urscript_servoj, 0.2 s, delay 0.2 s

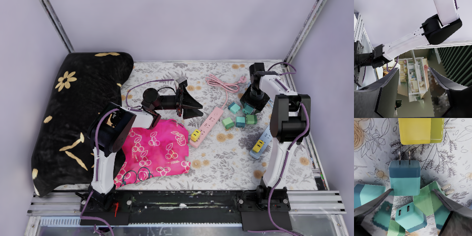R joints 0 120 90 -47 13 38, 421 -321 42, 22 -22 -95, -63 -77 3, 53. L joints -30 119 60 77 62 -111, 295 -59 234, -7 -99 13, 7 12 99, 43. Camera -178 19 964, 51 1 -86, 0 -100 -1
servoj([-0.0051, 2.0945, 1.5671, -0.8238, 0.2243, 0.6547]) # right
rq_move(98) # right
servoj([-0.5260, 2.0692, 1.0516, 1.3397, 1.0838, -1.9436]) # left
rq_move(128) # left

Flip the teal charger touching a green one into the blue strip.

servoj([-0.0093, 2.1462, 1.5821, -0.7701, 0.2234, 0.6505]) # right
rq_move(96) # right
rq_move(125) # left
